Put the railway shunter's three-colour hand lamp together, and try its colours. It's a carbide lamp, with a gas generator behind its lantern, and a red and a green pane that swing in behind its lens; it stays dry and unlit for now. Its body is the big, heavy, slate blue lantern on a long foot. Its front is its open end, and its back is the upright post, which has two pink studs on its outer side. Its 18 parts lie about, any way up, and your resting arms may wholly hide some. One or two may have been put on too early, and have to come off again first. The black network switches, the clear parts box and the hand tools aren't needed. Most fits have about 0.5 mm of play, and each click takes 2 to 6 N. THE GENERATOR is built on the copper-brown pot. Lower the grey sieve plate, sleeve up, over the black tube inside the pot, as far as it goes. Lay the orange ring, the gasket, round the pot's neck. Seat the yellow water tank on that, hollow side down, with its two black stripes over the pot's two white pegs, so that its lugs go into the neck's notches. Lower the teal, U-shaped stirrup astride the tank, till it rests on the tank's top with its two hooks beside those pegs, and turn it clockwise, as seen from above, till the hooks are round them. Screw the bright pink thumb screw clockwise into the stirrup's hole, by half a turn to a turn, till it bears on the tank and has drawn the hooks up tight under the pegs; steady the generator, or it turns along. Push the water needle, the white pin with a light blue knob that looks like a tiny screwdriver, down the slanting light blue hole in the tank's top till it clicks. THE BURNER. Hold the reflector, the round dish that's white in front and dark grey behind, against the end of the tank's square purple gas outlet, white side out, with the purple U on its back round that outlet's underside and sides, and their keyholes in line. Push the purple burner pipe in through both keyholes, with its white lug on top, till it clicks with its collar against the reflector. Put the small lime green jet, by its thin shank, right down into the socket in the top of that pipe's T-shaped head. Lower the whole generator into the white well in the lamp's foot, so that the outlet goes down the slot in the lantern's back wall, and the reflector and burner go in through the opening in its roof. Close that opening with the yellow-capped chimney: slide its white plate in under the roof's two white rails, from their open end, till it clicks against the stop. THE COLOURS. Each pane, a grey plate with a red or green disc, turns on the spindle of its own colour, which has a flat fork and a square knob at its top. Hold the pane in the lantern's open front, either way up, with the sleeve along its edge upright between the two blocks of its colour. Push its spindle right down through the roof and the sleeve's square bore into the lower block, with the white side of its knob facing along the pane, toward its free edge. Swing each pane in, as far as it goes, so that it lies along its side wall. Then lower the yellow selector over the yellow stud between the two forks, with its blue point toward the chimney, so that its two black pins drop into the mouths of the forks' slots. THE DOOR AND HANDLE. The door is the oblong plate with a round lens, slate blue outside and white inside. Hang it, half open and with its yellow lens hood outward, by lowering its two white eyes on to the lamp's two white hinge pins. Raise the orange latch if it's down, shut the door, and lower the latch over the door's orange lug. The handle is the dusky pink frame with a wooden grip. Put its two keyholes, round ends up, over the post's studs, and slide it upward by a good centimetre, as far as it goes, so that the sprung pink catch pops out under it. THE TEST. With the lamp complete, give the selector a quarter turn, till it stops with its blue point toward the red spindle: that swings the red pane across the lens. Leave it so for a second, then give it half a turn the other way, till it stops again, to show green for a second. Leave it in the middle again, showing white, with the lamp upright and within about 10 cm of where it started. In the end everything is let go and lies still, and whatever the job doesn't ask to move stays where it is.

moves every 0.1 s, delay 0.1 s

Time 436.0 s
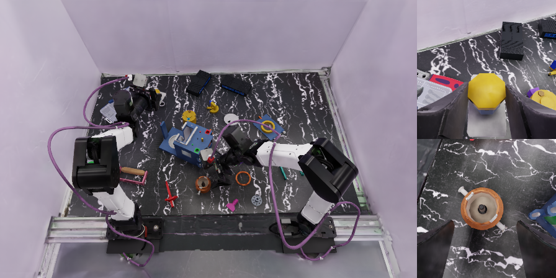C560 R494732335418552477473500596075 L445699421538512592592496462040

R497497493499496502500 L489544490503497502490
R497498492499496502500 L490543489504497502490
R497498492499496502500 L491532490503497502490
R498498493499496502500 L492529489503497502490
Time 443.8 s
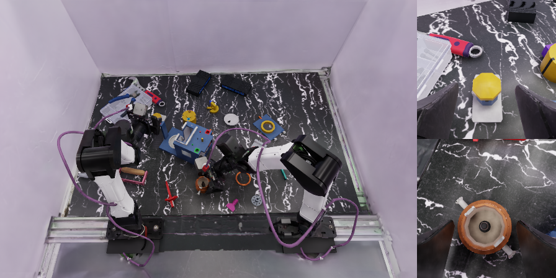C560 R489740332417550474469499595075 L439720410536510593593500464066

R500500500500500500460
R500500500500500500460
R500500500501500500460
R500500500501500500460
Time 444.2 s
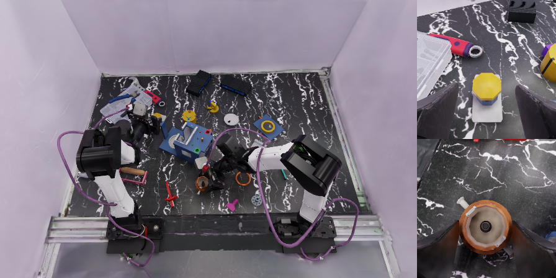C560 R489740332417550473469499595060 L439720410536510593593500464066

R500500500501500500460
R500493501
R500485501
R500478501
R501471501
R499471501
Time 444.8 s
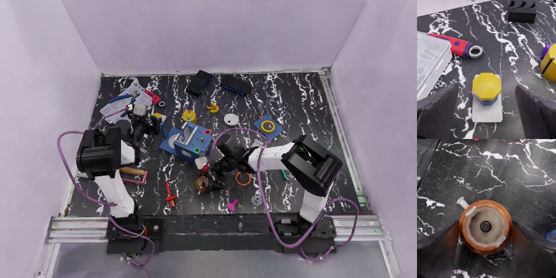C560 R489740332418551474469500595060 L439720410536510593593500464066

R496472503501499503490
R491473505502499505490
R490473506503499507490
R488472507503499507490
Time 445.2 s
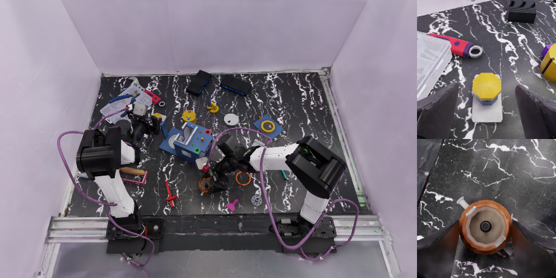C560 R492739330421554473470504595060 L439720410535510593593500464066

R488472507503499507490
R489474506503499507490
R492481504502498506490
R497491500500498503490
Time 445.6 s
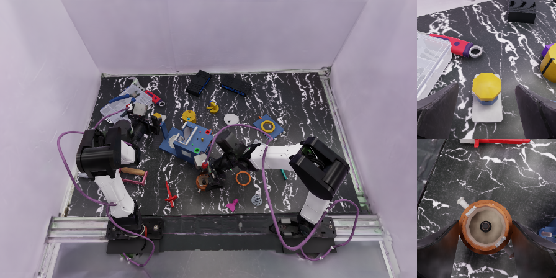C560 R489734333418552475471499596060 L439720410535510593593500464066

R500499498
R501502497
R501502498
R501502499
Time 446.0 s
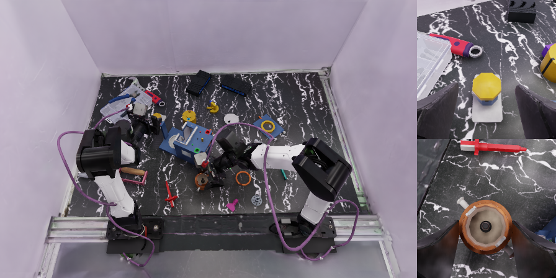C560 R489732333418550474470499595060 L439720410535510593593500464066

R501503499
R500503500
R500503500
R500503500
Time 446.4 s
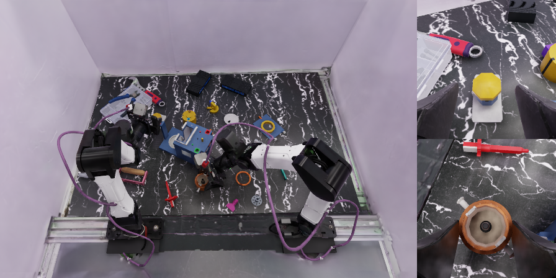C560 R489732332418550473469500595060 L439720410535510593593500464066

R500503500
R500503500
R500503501
R500502501
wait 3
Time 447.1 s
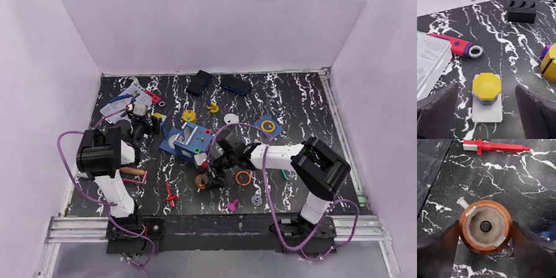C560 R489733332418550473469500595060 L439720410535510593593500464066

R507486500500505500490
R514473499500509500490
R519469504500517500490
R524472508500523500490
R525484515498529498490
R523494521497532497490
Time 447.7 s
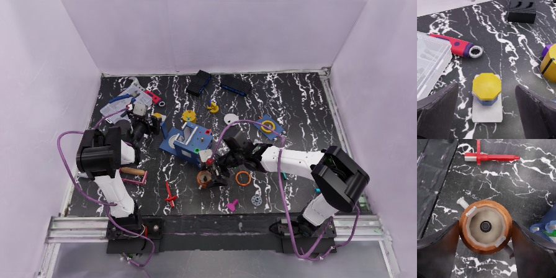C560 R492723331414548482478498597060 L439720410535510593593500464066

R519496524497533497490
R516491526499533499490
R515487528500534500490
R514485529501535501490
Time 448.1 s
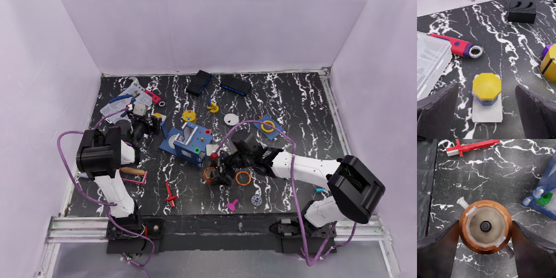C560 R497721334414551501502501600060 L439720410535510593593500464066

R514487529501535501490
R514489529501536501490
R513493527501536501490
R512495525501536502490
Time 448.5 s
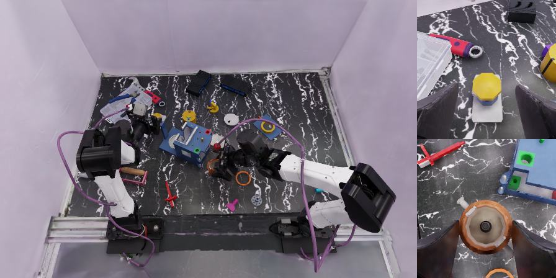C560 R499717341418552524529501596060 L439720410535510593593500464066

R511501526502536502490
R510505527503537503490
R508517526504535504490
R506529525504532504490
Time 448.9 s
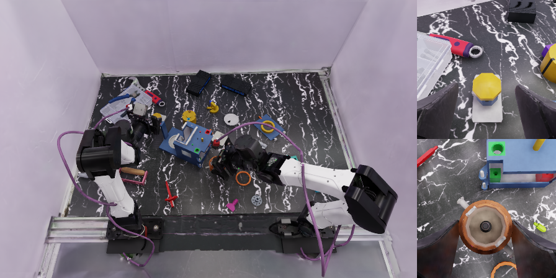C560 R500719344428554543552501586060 L439720410535510593593500464066

R505529522504526504490
R507527518504521504490
R505516515506517507490
R503510514507514508490
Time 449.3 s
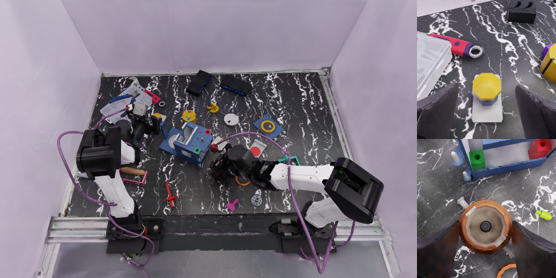C560 R501731346438558553565500576060 L439720410535510593593500464066

R503510512506512507490
R504508511506511506490
R504504510506510506490
R503500509506509506490
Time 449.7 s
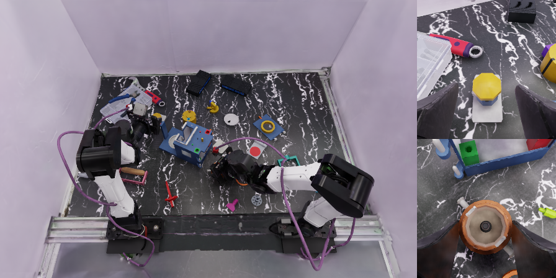C560 R502737347440557556568500573060 L439720410535510593593500464066

R503499509506509506490
R503500509505509506490
R504500508505509505490
R505502508504508504490
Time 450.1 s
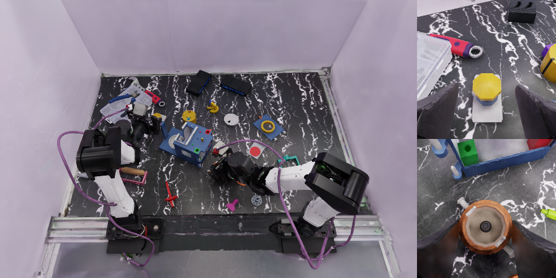C560 R501739347439555557568500573060 L439720410535510593593500464066

R505502508505508504490
R505501508505508504490
R506501507504508504490
R508501506503508502490
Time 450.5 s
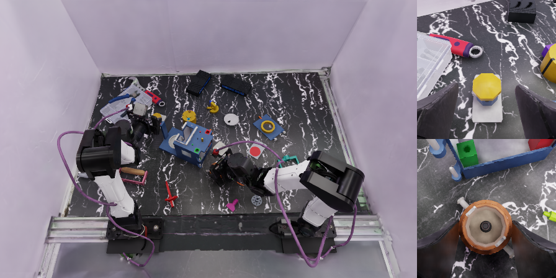C560 R500740348438553558569500573060 L439720410535510593593500464066

R509501506503508502490
R509501505503508502490
R509501505503508502490
R509501505503508502490
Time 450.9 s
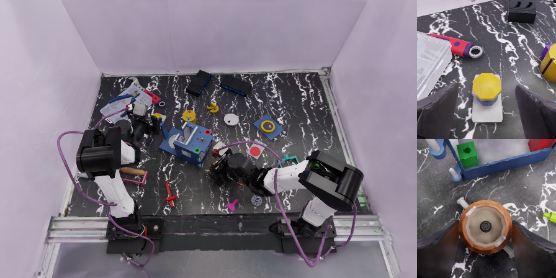C560 R500740348438552558569501573060 L439720410535510593593500464066

R508500505502507501490
R507500505502506500490
R506501505501505499490
R505501504501504499490
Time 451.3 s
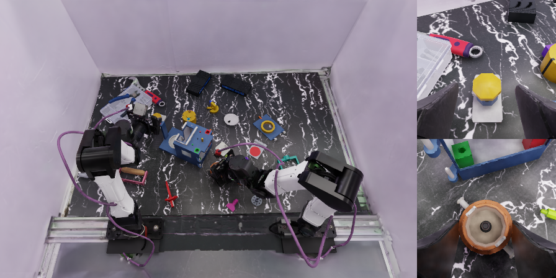C560 R501740348439550562572501570060 L439720410535510593593500464066

R504501503
R502501501
hold
hold
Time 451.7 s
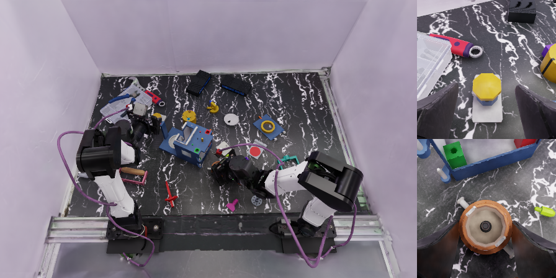C560 R502740350442550564574500567060 L439720410535510593593500464066

hold
hold
R499500499500499500527
R499500499500499500527
